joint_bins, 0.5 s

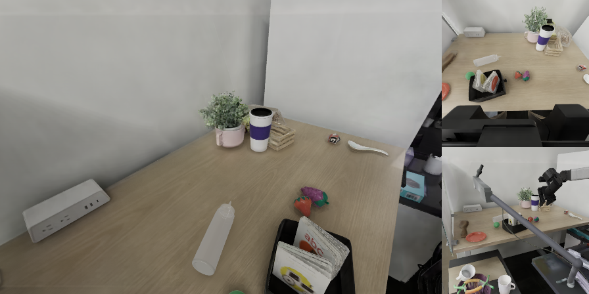R joints 26 82 72 -36 21 19, 356 117 207, 75 -5 -66, -5 -100 2, 49. Camera 491 513 450, 55 -64 -53, -77 -63 -4

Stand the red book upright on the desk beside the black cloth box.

176 208 201 99 185 197 170
